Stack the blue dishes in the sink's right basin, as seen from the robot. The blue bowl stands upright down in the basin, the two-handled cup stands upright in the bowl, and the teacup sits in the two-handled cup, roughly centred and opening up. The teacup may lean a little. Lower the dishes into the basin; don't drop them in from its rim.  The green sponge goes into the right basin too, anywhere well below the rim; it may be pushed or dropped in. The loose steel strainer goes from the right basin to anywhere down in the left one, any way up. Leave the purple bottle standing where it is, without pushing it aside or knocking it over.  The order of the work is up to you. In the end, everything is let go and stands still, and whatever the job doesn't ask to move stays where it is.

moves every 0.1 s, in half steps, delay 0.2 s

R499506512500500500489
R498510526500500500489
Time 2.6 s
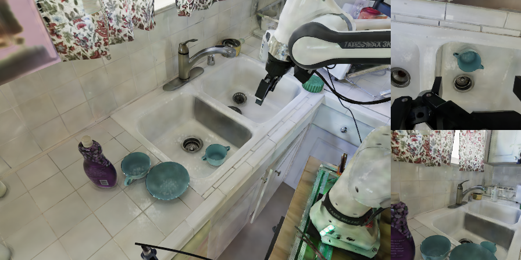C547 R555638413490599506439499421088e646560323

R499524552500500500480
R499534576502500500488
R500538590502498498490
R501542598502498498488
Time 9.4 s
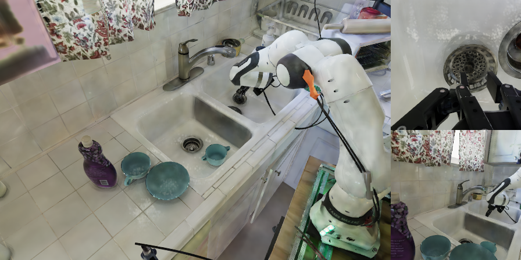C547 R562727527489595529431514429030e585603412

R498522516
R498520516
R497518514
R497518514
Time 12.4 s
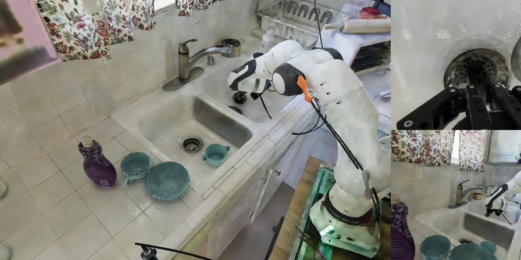C547 R561735531489595531430514430012e585612415

R506476499
R504454498
R502434496
R499418492
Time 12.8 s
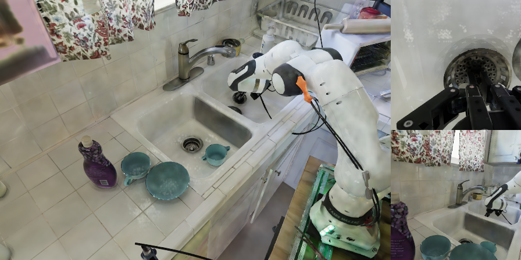C547 R562735532490594531430516430012e585612415

R500434484
R502456476492498503490
R505476471492498501490
R506490473492498501490
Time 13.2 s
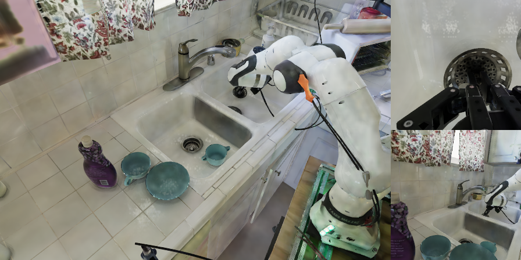C547 R561726534490593534430518431012e584608414

R506494473492498501490
R504492478492498501490
R502490482494498501490
R501488488
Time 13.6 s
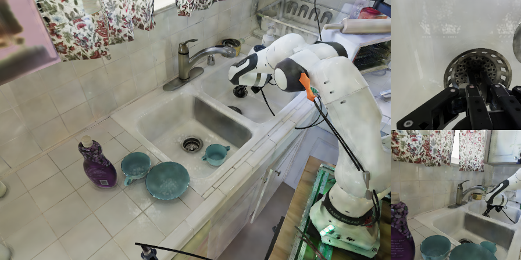C547 R561725533490594533430517430012e585606413

R499492492
R500496496
hold
R498504500
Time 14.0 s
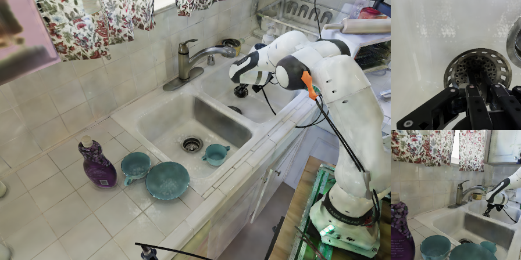C547 R562723531490595531430515430012e585604412

R496504502
R496504504
R496502504
R498502504
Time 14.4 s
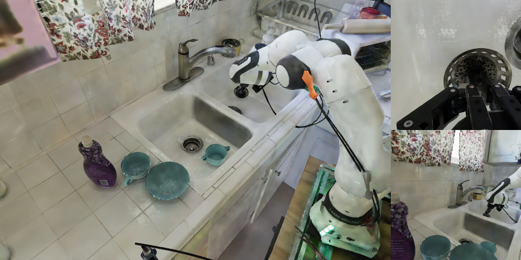C547 R562724530490595530430515430012e585604412

R499502506
R499502506
R499502506
R499502506
R501502506
R501502506
R501502506
R501502506
R501502506
R500502504
R498502504
hold
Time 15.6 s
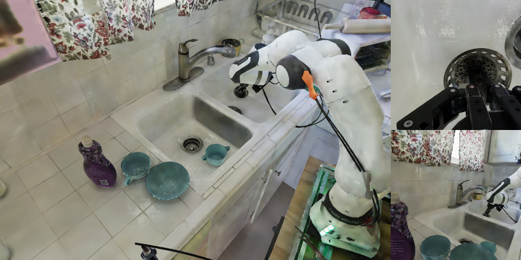C547 R562723531489595530431515429012e585604412

hold
hold
hold
hold
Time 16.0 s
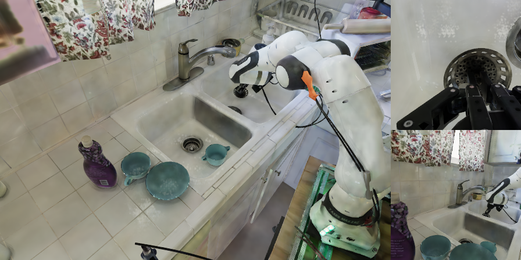C547 R562724531489595531431515429012e585604412

hold
R500486498
R500472498
R498434478
R496400458
R493380422
R490376390494502499490
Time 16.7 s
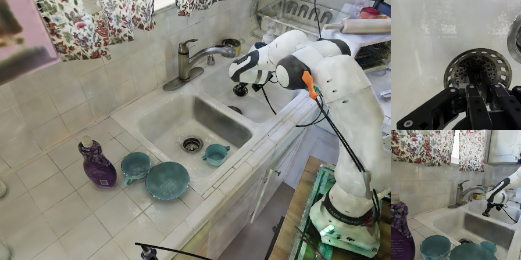C547 R561721532489594532431516429012e585602411

R485386361492502497490
R495422378492504497490
R496430372492506497490
R492434368491508495490
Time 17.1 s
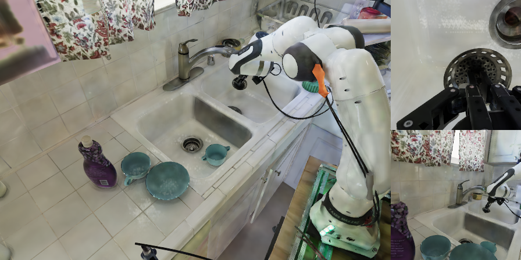C547 R556704525487594533432516428012e585589404

R483428361493508495490
R471428366494508497490
R466432375494508499490
R471442388494508499490
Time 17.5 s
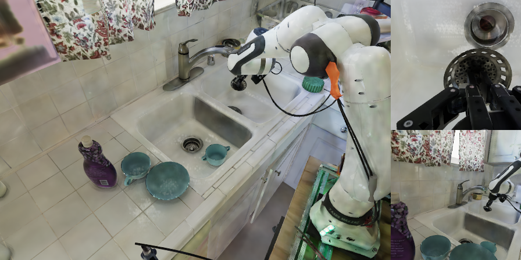C547 R552696511489594531433516428012e584578393

R466448399494506499490
R449448402494504499490
R443452405494504499490
R447460411492506497490
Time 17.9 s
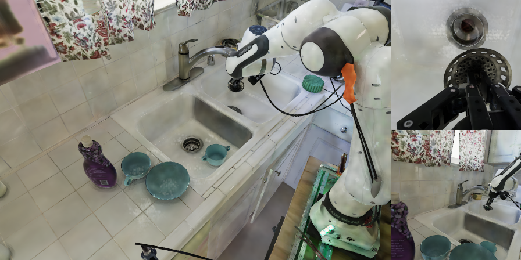C547 R545688499491595531432517428012e585570383

R452464414492508497490
R456468422492510497490
R453474424492510497490
R449480426492508497490
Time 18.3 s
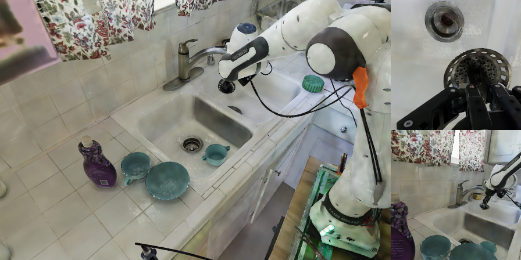C547 R533683489491595530433516427012e584567377

R449484430494508497490
R445490433493508495490
R444494435493508495490
R444496439493510495490
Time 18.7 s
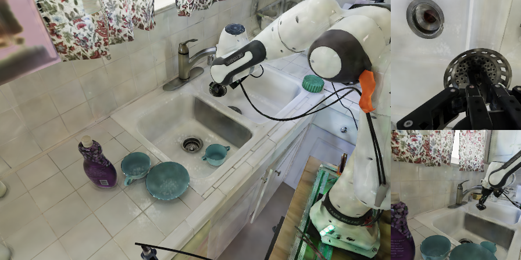C547 R522681480492596528433515427012e582565373

R442504443493510495490
R441514447495510494490
R441520451495508492490
R439528451495508492490
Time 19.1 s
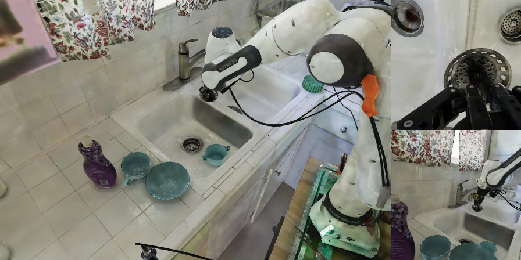C547 R511681471492596526433514427012e579566370

R437534454495508492490
R440534457495508492490
R440538457497510492490
R440540457497510492490
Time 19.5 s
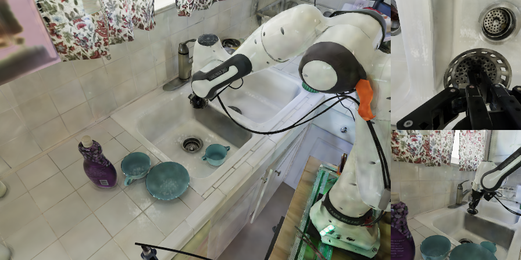C547 R500685463493597525433514427012e574568369

R442540459497510492490
R442544459497508492490
R440546461497508492490
R444546463497508492490
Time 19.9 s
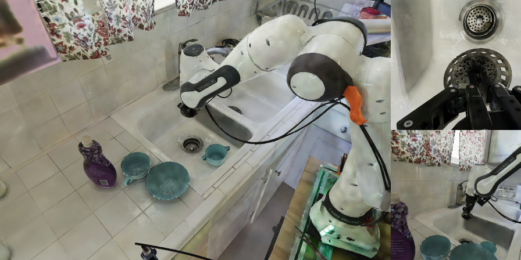C547 R489691456495597523433514427012e568573368

R444552463497510494490
R444556463497510494490
R446556465497510494490
R449562467497508494490
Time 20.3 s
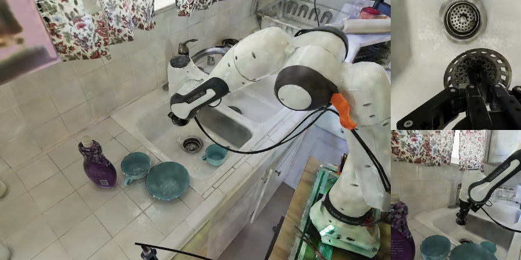C547 R480699450496597523433514427012e561579368

R451568466497508494490
R455570470497510494490
R462578475498510496490
R468582481498510496490
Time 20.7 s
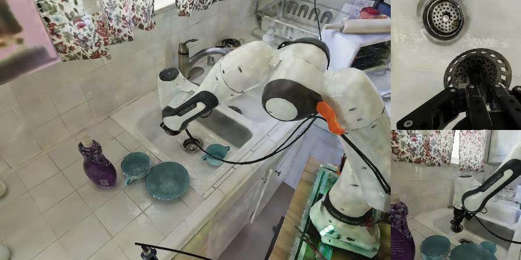C547 R472708445497597522433515427012e555586368

R474582484498510498490
R481560492498508498490
R488552497500508500490
R492542501500508502490
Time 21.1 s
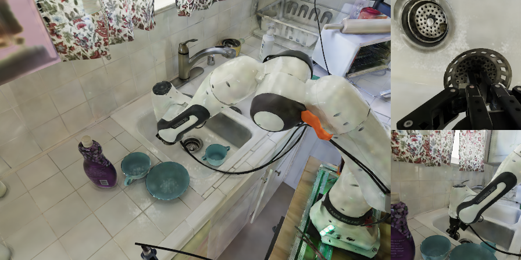C547 R467721442499598521433515427012e549594369

R494538501500510502490
R496534498498510502490
R496530498498508502490
R498524500498508502490
